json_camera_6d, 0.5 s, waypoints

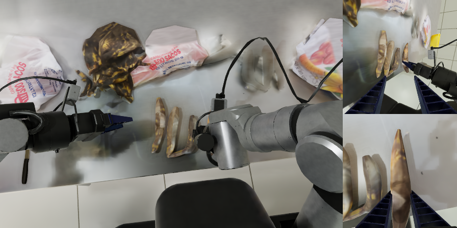R 124 72 908, 1 1 100, 100 9 -1, 33. L -124 22 787, 77 -14 62, 56 -32 -76, 56. Camera 934, 0 -25 -97
{"right": {"position": [0.124, 0.072, 0.908], "rotation": [0.087, -0.996, 0.012, 0.996, 0.087, -0.012], "gripper": 0.033}, "left": {"position": [-0.124, 0.022, 0.787], "rotation": [-0.306, -0.937, 0.169, 0.559, -0.321, -0.765], "gripper": 0.056}}

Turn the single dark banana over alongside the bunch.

{"right": {"position": [0.124, 0.074, 0.917], "rotation": [0.082, -0.997, 0.011, 0.996, 0.082, -0.022], "gripper": 0.029}, "left": {"position": [-0.124, 0.022, 0.787], "rotation": [-0.307, -0.937, 0.169, 0.559, -0.321, -0.765], "gripper": 0.056}}
